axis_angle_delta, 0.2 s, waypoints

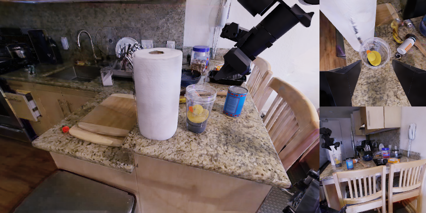R 503 213 225, 55 23 -81, 39 -92 0, 58. Camera 254 618 381, 69 -50 -52, -59 -81 -1

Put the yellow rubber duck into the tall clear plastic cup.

done
